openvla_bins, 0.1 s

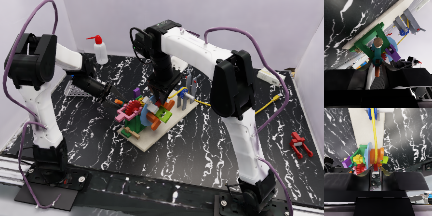R 0 -36 834, 16 51 84, 75 49 -44, 24. L -147 -16 908, 83 47 30, 48 -87 2, 28. Camera 716, 0 -72 -69

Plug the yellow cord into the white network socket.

128 129 129 125 127 129 68 128 128 128 128 128 128 0
